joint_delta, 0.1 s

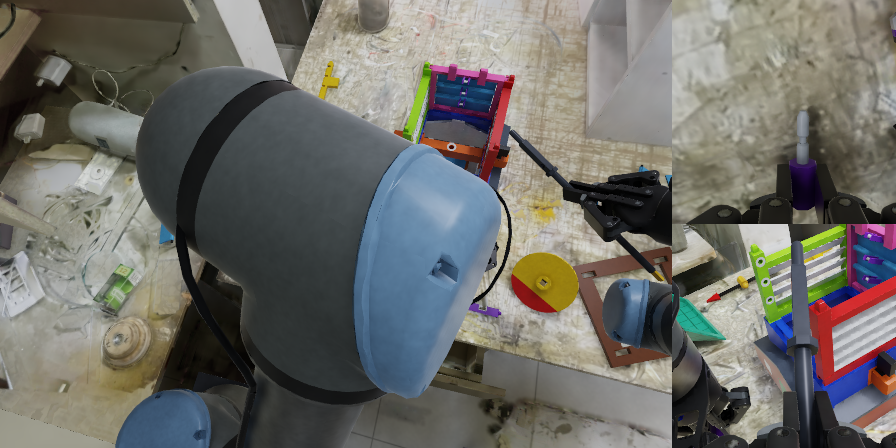R joints -90 -107 -143 19 139 -34, 445 -189 276, 41 76 -51, 83 -54 -14, 10. L joints -111 -124 -128 -17 98 90, 394 8 24, 5 14 -99, -92 38 0, 14. Camera 91 7 885, 36 21 -91, 23 -96 -13

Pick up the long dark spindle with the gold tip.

R500500500500500500490 L500495500504500500486
